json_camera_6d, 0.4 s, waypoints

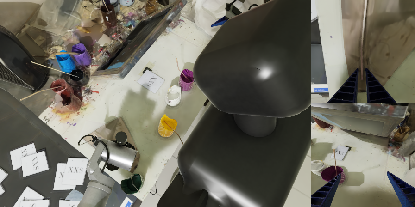R 239 -297 878, -80 2 60, 24 -91 34, 103. L -155 236 901, -14 25 96, 55 -79 29, 17. Camera 958, 0 -35 -94
{"right": {"position": [0.239, -0.297, 0.878], "rotation": [-0.550, -0.419, -0.722, 0.239, -0.908, 0.345], "gripper": 0.103}, "left": {"position": [-0.155, 0.236, 0.901], "rotation": [-0.824, -0.567, 0.025, 0.549, -0.785, 0.285], "gripper": 0.017}}

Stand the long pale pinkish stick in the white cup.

{"right": {"position": [0.239, -0.297, 0.878], "rotation": [-0.550, -0.419, -0.722, 0.239, -0.908, 0.345], "gripper": 0.103}, "left": {"position": [-0.155, 0.242, 0.914], "rotation": [-0.826, -0.563, 0.034, 0.548, -0.786, 0.286], "gripper": 0.018}}
